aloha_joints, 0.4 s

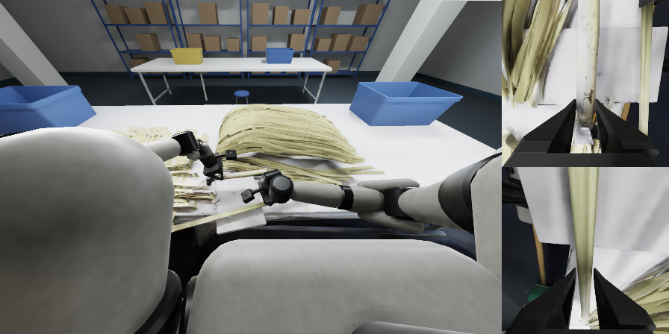R joints -34 30 -75 -119 -63 62 -94, 386 -20 49, 2 -9 -100, 96 28 -1, 28. L joints -42 63 -51 -114 8 38 -57, 478 193 111, 5 -30 -95, -98 -18 0, 31. Torso joints 639. Base. Camera 66 62 586, 70 0 -71, 0 -100 0
[-0.725, 1.102, -0.884, -1.991, 0.146, 0.668, -0.989, 0.34, -0.595, 0.525, -1.313, -2.075, -1.095, 1.083, -1.636, 0.31, 0.639, 0.000, 0.000, 0.000]

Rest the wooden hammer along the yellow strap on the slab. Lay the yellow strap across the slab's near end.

[-0.725, 1.102, -0.884, -1.991, 0.146, 0.668, -0.989, 0.00, -0.635, 0.503, -1.366, -2.014, -0.964, 1.101, -1.516, 0.00, 0.639, 0.000, 0.000, 0.000]
